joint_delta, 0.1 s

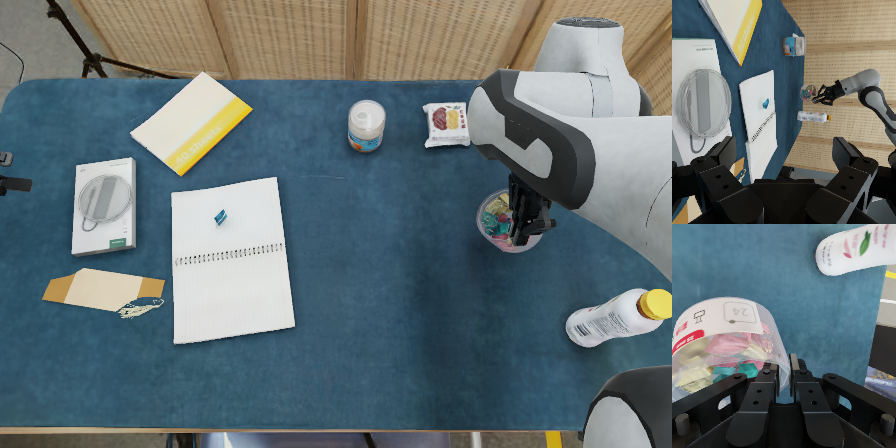R joints 3 26 -6 -106 -2 105 35, 518 -287 125, -45 -6 -89, -88 -13 45, 8. L joints 39 65 16 -55 -64 58 2, 551 536 158, 7 -96 -26, 2 -26 97, 85. Camera 234 -14 824, 37 3 -93, 7 -100 -1

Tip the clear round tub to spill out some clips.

R576459490425365522601492 L500500500500500500500499
